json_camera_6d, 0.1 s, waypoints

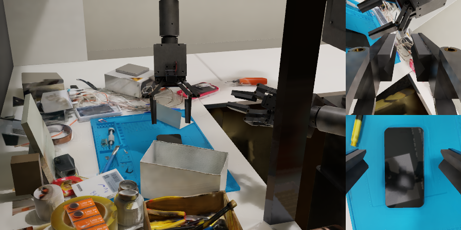R -5 21 1110, 2 100 4, -100 2 -6, 73. L 145 -33 1003, -65 -18 74, 38 -92 11, 17. Camera 561, 0 -91 -42
{"right": {"position": [-0.005, 0.021, 1.110], "rotation": [0.064, 0.038, -0.997, -0.998, 0.020, -0.063], "gripper": 0.073}, "left": {"position": [0.145, -0.033, 1.003], "rotation": [-0.657, -0.349, -0.669, 0.377, -0.920, 0.110], "gripper": 0.017}}

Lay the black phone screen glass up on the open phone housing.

{"right": {"position": [-0.008, 0.009, 1.102], "rotation": [0.072, 0.031, -0.997, -0.997, 0.025, -0.071], "gripper": 0.072}, "left": {"position": [0.144, -0.034, 1.002], "rotation": [-0.658, -0.347, -0.668, 0.375, -0.921, 0.109], "gripper": 0.018}}
